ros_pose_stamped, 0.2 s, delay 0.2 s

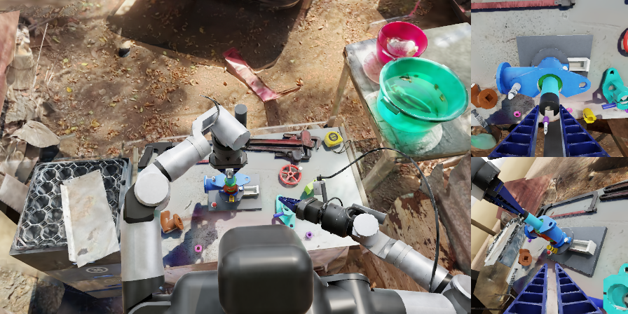R 342 -148 202, 58 75 -33, 41 -61 -67, 12. L 442 27 227, 0 0 -100, -1 -100 0, 28. Camera 18 17 1204, 44 -1 -90, -6 -100 -2
right_pose: {position: {x: 0.3421, y: -0.1476, z: 0.2017}, orientation: {x: -0.813, y: -0.049, z: -0.382, w: 0.438}}
right_gripper: {position: 0.0122}
left_pose: {position: {x: 0.4416, y: 0.0267, z: 0.2267}, orientation: {x: -1.000, y: 0.005, z: 0.000, w: 0.001}}
left_gripper: {position: 0.0278}

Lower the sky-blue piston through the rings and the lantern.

right_pose: {position: {x: 0.3422, y: -0.1476, z: 0.2015}, orientation: {x: -0.813, y: -0.048, z: -0.381, w: 0.438}}
right_gripper: {position: 0.0115}
left_pose: {position: {x: 0.4421, y: 0.0270, z: 0.2167}, orientation: {x: -1.000, y: 0.007, z: -0.001, w: 0.003}}
left_gripper: {position: 0.0142}
